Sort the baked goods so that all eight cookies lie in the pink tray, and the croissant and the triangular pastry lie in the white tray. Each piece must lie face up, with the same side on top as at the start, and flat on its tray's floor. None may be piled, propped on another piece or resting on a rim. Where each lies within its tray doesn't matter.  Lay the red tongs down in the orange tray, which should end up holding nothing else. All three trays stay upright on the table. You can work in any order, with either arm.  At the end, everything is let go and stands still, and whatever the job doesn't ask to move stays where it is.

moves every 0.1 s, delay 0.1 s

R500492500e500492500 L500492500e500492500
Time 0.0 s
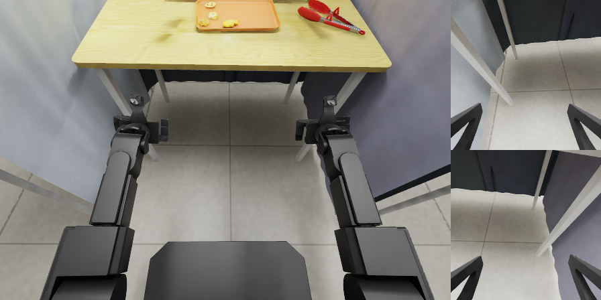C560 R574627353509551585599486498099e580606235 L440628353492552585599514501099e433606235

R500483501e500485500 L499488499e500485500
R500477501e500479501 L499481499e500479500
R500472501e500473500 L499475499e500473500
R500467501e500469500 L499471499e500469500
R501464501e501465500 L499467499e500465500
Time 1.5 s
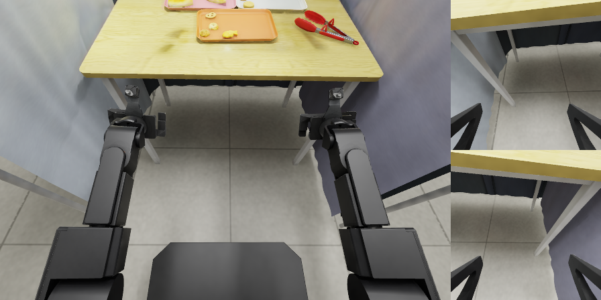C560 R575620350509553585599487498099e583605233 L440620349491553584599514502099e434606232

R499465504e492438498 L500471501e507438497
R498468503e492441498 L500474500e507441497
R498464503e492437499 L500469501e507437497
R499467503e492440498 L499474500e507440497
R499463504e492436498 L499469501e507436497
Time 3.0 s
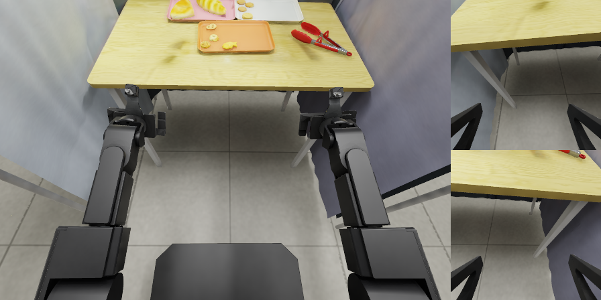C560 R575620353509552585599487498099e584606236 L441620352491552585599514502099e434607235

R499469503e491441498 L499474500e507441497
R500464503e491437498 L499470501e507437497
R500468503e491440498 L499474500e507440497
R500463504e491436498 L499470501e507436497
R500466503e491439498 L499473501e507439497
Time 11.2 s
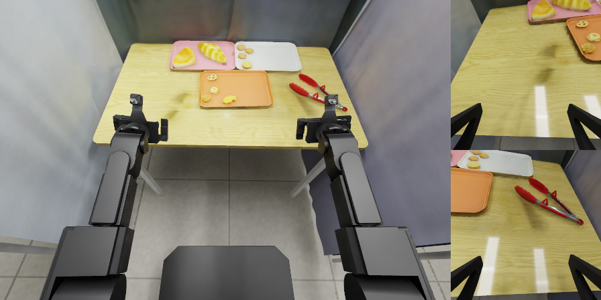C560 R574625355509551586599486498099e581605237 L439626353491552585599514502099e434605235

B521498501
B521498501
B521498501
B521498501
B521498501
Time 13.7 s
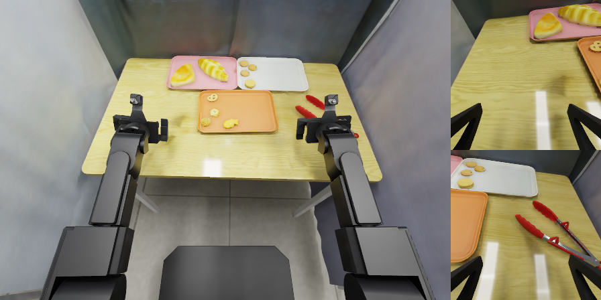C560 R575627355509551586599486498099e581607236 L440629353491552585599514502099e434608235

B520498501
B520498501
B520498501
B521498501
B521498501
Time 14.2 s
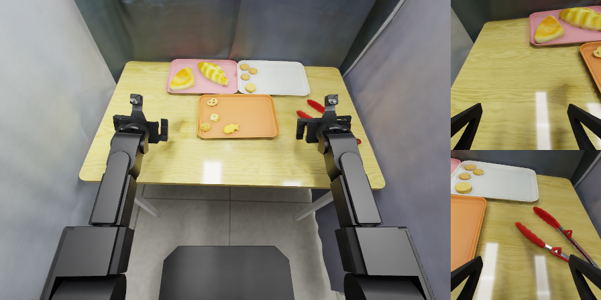C559 R573624350510551586599486497099e578604232 L438626350492552585599514501099e432605232

B521498502
B521498502
B521498501
B521498501
B520498501
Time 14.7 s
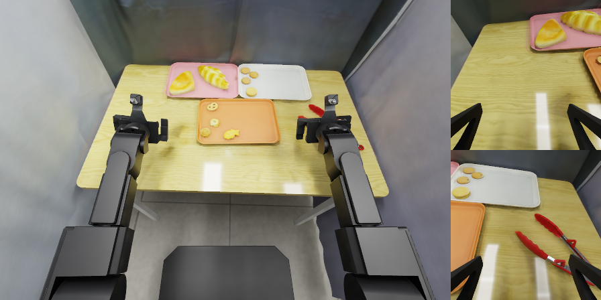C560 R573627350509551586599486498099e579607232 L438629350491552585599514502099e432607232

B520498501
B520498501
B520498501
B521498501
B521498501
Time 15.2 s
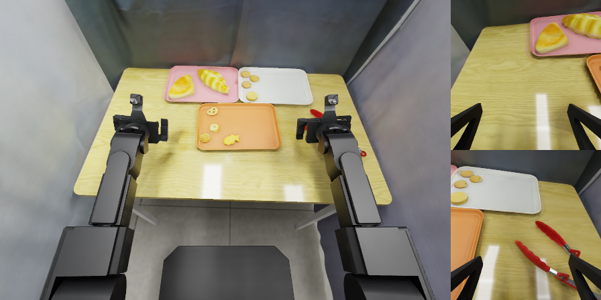C560 R575626355509551586599486498099e582606237 L441628354491552585599514502099e435607236

B521498501
B521498501
B520498501
B520498501
B520498502
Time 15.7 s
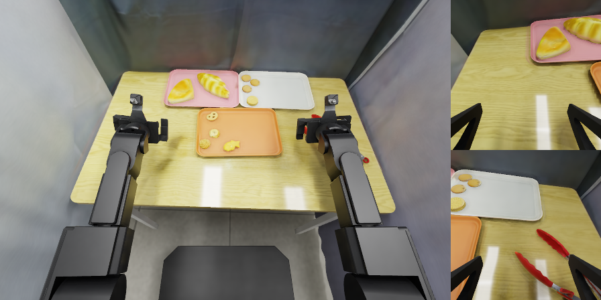C560 R574628353510551586599486497099e579608235 L439630353492552585599514501099e432608236

B520498502
B521497501
B521497501
B521498501
B521498501
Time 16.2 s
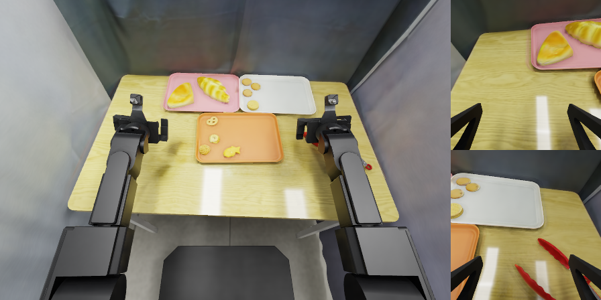C560 R575631357510551586599486498099e581611238 L440633356491552585599514502099e434612238

B521498501
B520498501
B520498501
B520498501
B520498502
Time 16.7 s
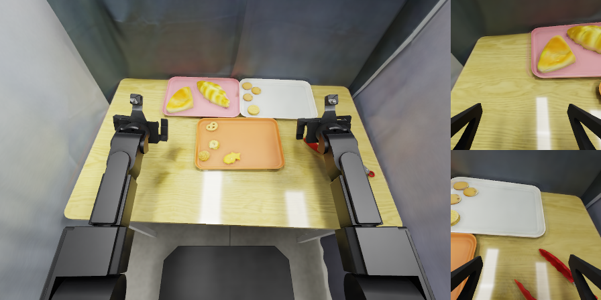C560 R572626354509551586599486498099e579606236 L437628352491552585599514502099e432606234

B521498502
B521498501
B521498501
B521498501
B520498501
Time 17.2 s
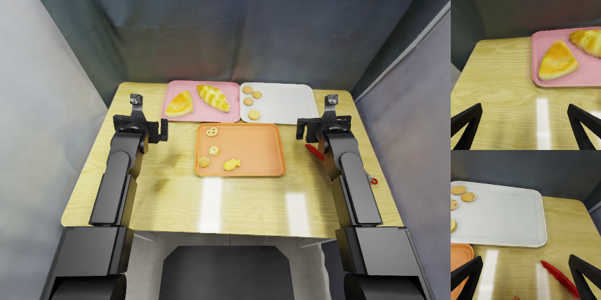C560 R576628353509551586599486498099e582608235 L441630352491552585599514502099e435608234

B520498501
B520498501
B520498501
B521498501
B521498501
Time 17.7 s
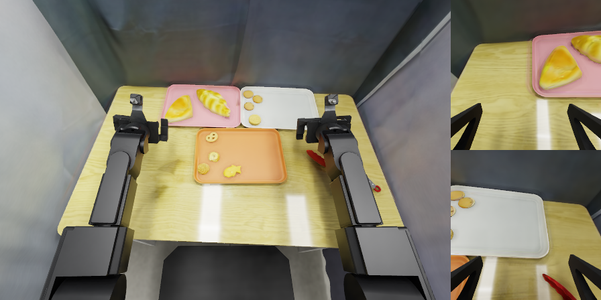C559 R574625355510551586599486497099e579605237 L439627355492552585599514501099e432606237

B521498501
B521498502
B520498502
B520498501
B520498501
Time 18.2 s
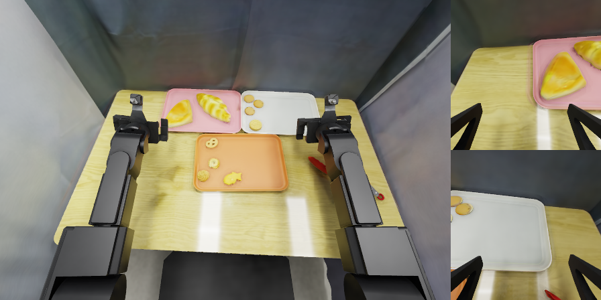C560 R576626355509551586599486498099e582606237 L441628354491552585599514502099e435607236

B520498501
B521498501
B521498501
B521498501
B521498501
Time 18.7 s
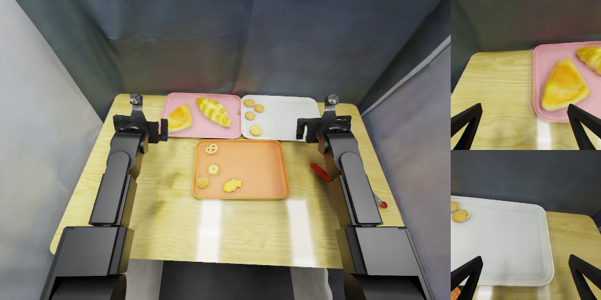C560 R574626353510551586599486497099e579606235 L439628353492552585599514501099e433607235

B521498501
B520498501
B520498502
B520498502
B520498501
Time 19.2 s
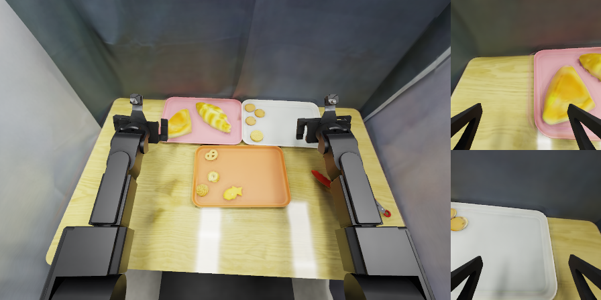C559 R575625354509551586599486498099e582605236 L441626353491552585599514502099e435605235

B521498501
B521498501
B521498501
B521498501
B521498501
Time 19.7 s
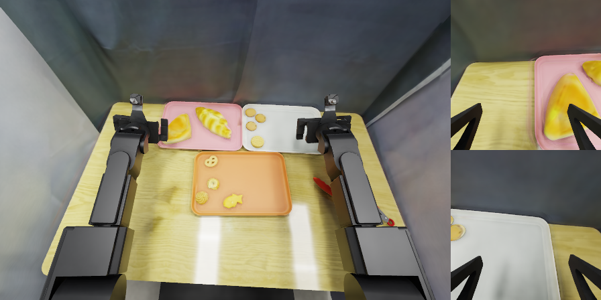C560 R575626354509551586599486498099e581606236 L440628353491552585599514502099e434607235

B521498501
B520498501
B520498501
B520498501
B520498501
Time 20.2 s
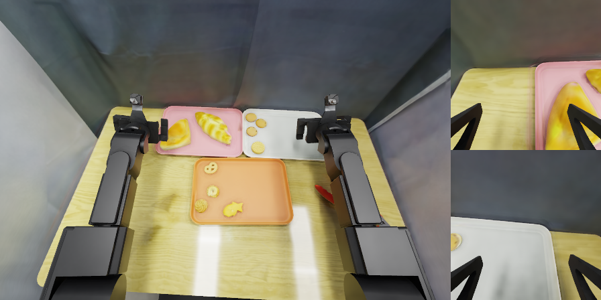C560 R575629349509551586599486498099e582609231 L441631348491552585599514502099e435610230

B521498501
B521498501
B521498501
B521498501
B520498501
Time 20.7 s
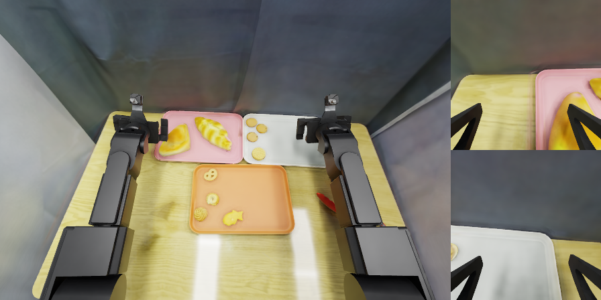C560 R574625354509551586599486498099e580605236 L439627353491552585599514502099e434605235

B520498502
B520498501
B515498501
B511499501
B506499501
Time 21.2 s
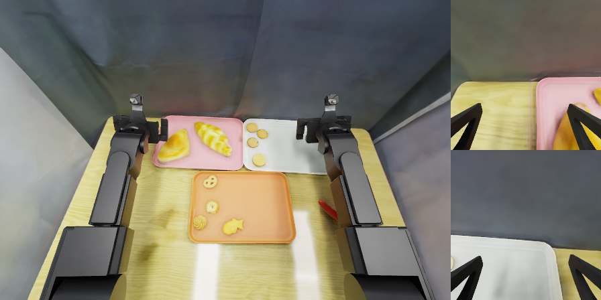C560 R574626353510551586599486497099e580606234 L440628352492552585599514501099e433606234

hold
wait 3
R494499500500499500500
R488499500499499500500
R469500498497496500500
R452499497495492500500
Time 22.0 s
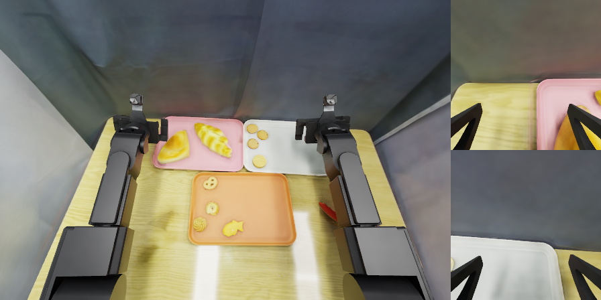C560 R571628351509554584599485499099e578606234 L440628351492552585599514501099e433606233

R436495496493487500500
R429491497491484500500
R425489499490482500500
R424484504490481500500
R425484506489480500500
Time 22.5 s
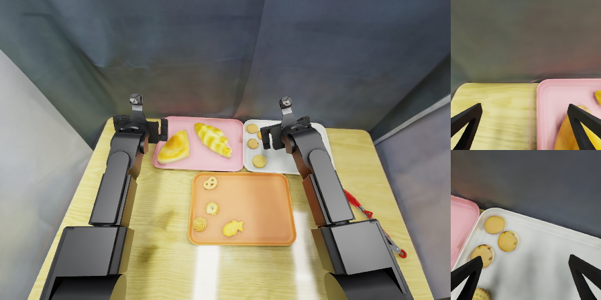C560 R538630346489572569595487529099e570607241 L440628351492552585599514501099e433606233

R424488506488480501500
R427495507487482500500
R428499506487483500500
R435501505490486500500e478484542
R443502505492489499500e482483538
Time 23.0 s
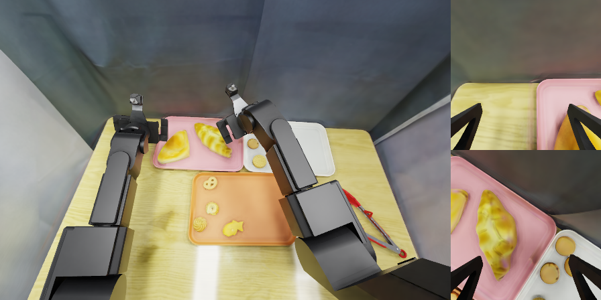C560 R502627348469584546582499558099e559603258 L440628351492552585599514501099e433606233

R462512503494492497500
R472517503496495499500
R486517500497497499500
R496514500
R499504503e508495509
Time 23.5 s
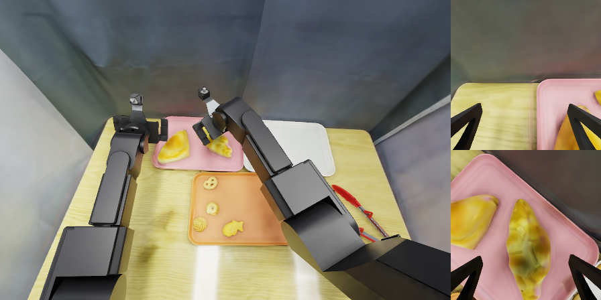C560 R491635347468587537577501564099e553599267 L440628351492552585599514501099e433606233

R499499503e508495509
R502496505
R508498506
R507498506
R504498505
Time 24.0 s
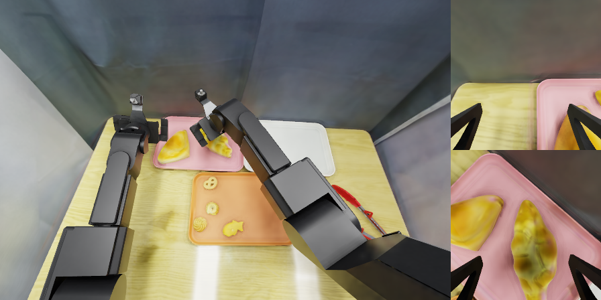C560 R489634347467587537576501565099e554598268 L440628351492552585599514501099e433606233

R502498503
hold
hold
hold
hold
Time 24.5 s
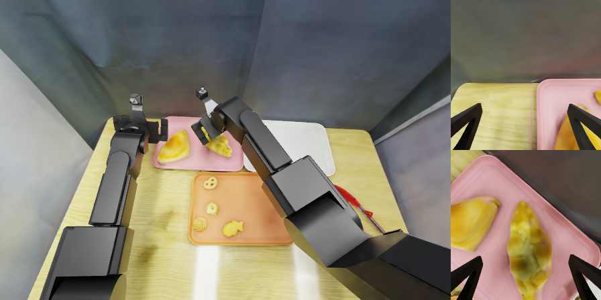C560 R490634348468587537576501565099e555598269 L440628351492552585599514501099e433606233

hold
R501505501500499500500
R503510503500498500500
R505520503500497500500
R504525503500496500500
R502527499498498499500e507493510
R501525499e505493509
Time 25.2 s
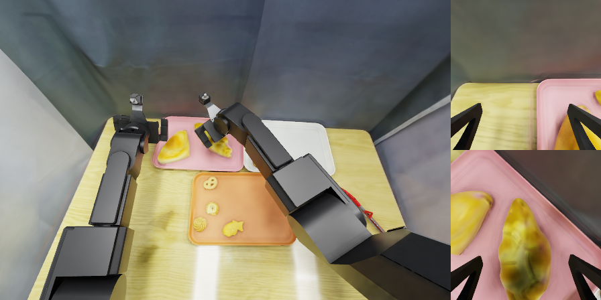C560 R491643349465586537574502567099e557597270 L440628351492552585599514501099e433606233

R501519500
R501515499
R499509499
R498505499
R497501500500499500460
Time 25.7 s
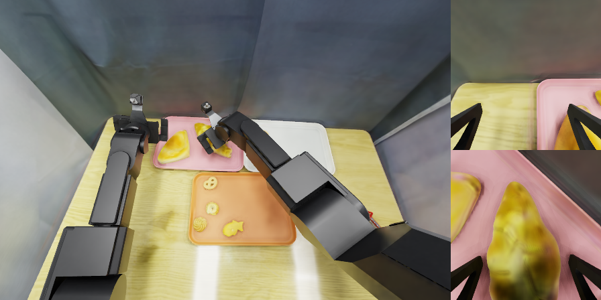C560 R492650349466587536574501567099e558596273 L440628351492552585599514501099e433606233

R496498500501499500460e501497504
R496497501501499500460
R498497501500499500460
R499497502500500501460
R499497501500500501460
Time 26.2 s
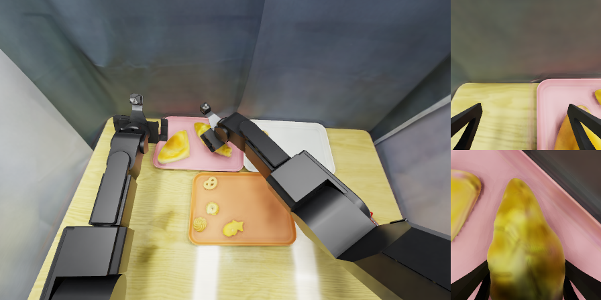C560 R491650349466587536573500568068e558595273 L440628351492552585599514501099e433606233

R499494500
R499490501
R498479502
R498468503
R496467504503500503490
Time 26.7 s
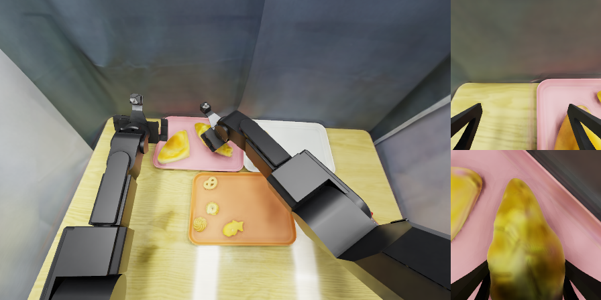C560 R492648348468589534573501568068e558595273 L440628351492552585599514501099e433606233

R496474503503500503490
R497485501e506498502
R499492500e505498502
R500495500
R497493501
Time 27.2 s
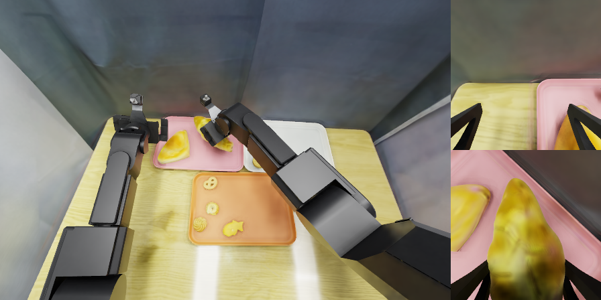C560 R492642349467588535574501568068e560595274 L440628351492552585599514501099e433606233

R495493501
R495493501
R496494500
R497495500
R498497500
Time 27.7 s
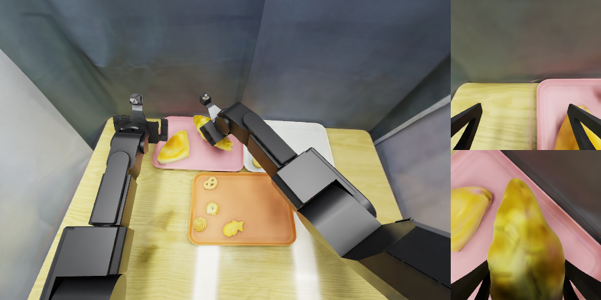C560 R491640349466587536573501568068e561595274 L440628351492552585599514501099e433606233

hold
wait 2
R506499499
R513499499
R531500497500502500490
R548502494499504500490
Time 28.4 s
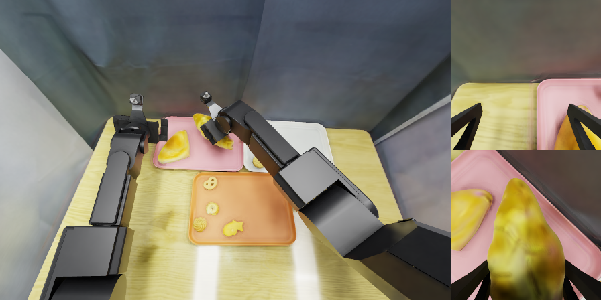C560 R493639350465586537573500568068e563595273 L440628351492552585599514501099e433606233

R565503491499507500490
R573504489499508500490
R575502489499509500490
R576500490500509500490
R574499490500509501490
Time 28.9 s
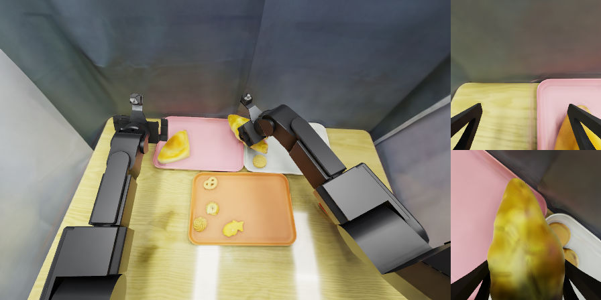C560 R528638347471587540581500559068e585596262 L440628351492552585599514501099e433606233

R576500489500510500490
R573501489500509500490
R568501489499508500490
R561503490499507499490
R555504491499505500490
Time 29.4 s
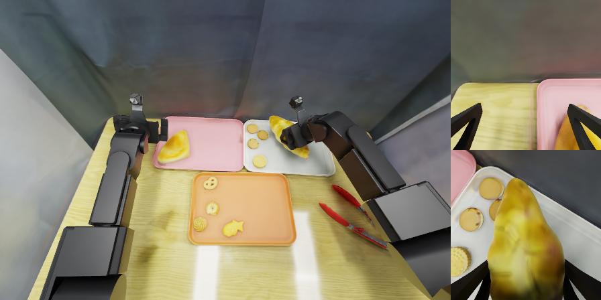C560 R561638344476586544588500548068e602592251 L440628351492552585599514501099e433606233

R542513491499504500490
R537523492498504499490
R523533490496503499490
R516534490496503499490
R510528491496502499490
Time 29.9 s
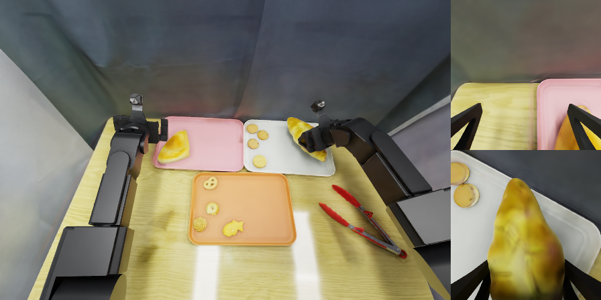C560 R572642344476585547589500545068e608590248 L440628351492552585599514501099e433606233

R506523490496501499490
R505516491497501499490
R504512492497501499490
R504511492497501499490
R503511492497501499490
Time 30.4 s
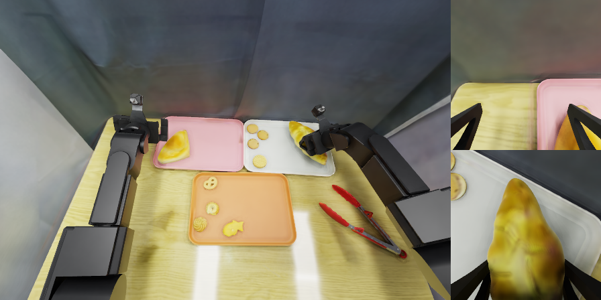C560 R574645344477585547589499545068e608590248 L440628351492552585599514501099e433606233

R503511492497500499490
R502511492
R502509493
R502505496
hold
hold
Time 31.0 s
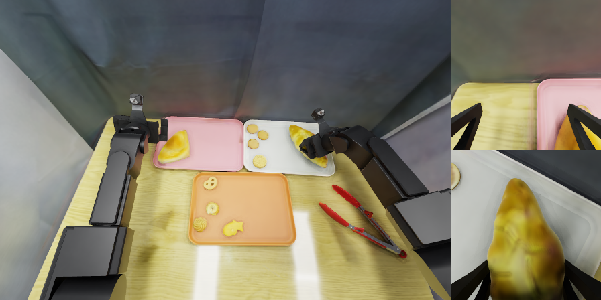C560 R574648342478587545589500545068e608590247 L440628351492552585599514501099e433606233

hold
hold
R500499500500500500533
R499499500500500500533
R499499500500500500528
R500498500500500500508
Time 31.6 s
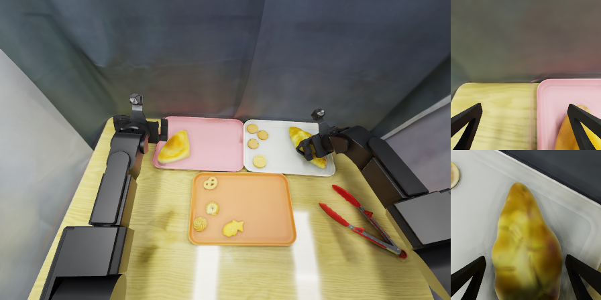C560 R574648342478587545589500545098e608590247 L440628351492552585599514501099e433606233

R500493501
R499487501
R499470502
R498454503503500502500
R476456498504501502495
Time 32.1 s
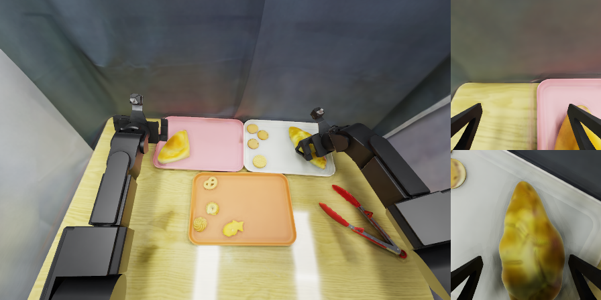C560 R572642340477588542589502545099e606591246 L440628351492552585599514501099e433606233

R458466489504502500495
R436481480503500501489
R421489477503500503492
R425492478502501503488
R430492478502500503493
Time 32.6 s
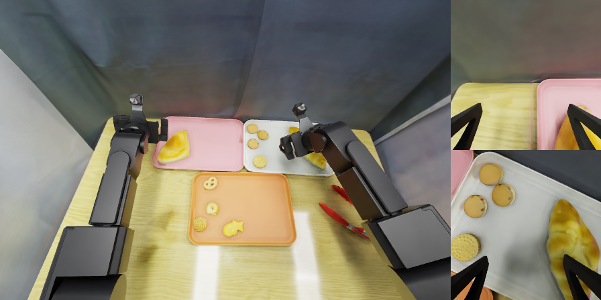C560 R548636332483588544592499538082e595598242 L440628351492552585599514501099e433606233

R444499483502500502491
R452507485501500503495
R473517490
R486524493
R500524495
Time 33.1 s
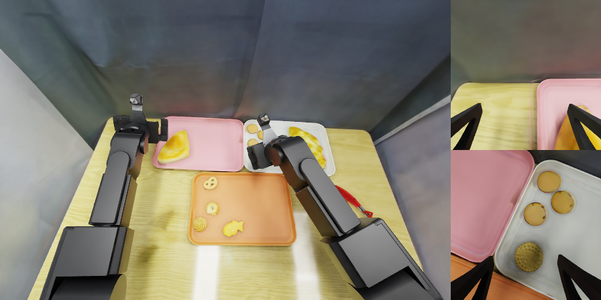C560 R529640327480586547593500538073e582604240 L440628351492552585599514501099e433606233

R503519496
R501508498
R501504498
hold
hold
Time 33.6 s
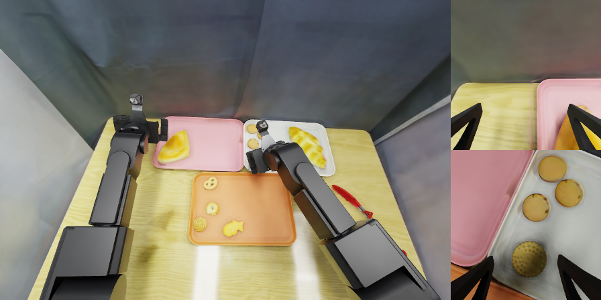C560 R530645327481587546593500537073e582605239 L440628351492552585599514501099e433606233

hold
hold
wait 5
R502505501
R505511503
R505516501
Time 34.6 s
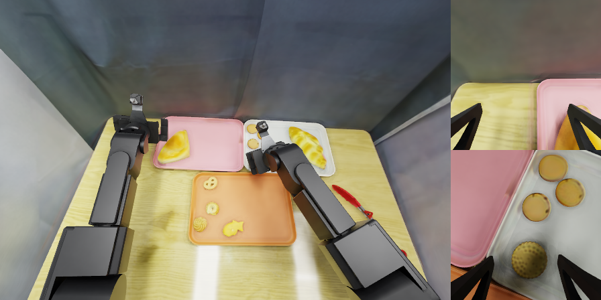C560 R530647327481586547593500537073e582605239 L440628351492552585599514501099e433606233

R504517501
R503512501
R501509500
R500502501500501500495
R500502500499501500495
